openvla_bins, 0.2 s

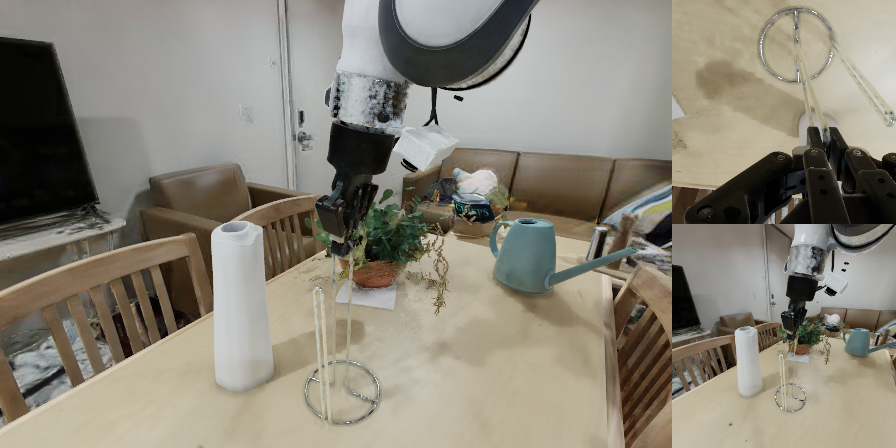R 7 31 455, -15 89 42, -49 31 -82, 6. Camera 458, 0 -94 -35

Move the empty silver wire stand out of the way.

128 126 127 128 127 127 1
